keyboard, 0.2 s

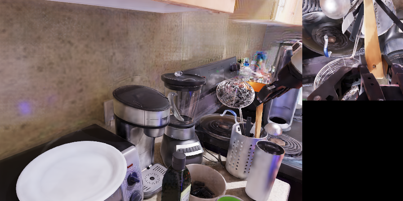R 381 231 633, -26 81 52, -88 2 -48, 26. Camera 527, 1 35 94, 100 -3 0

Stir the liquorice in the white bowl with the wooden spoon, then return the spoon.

> f1 x26
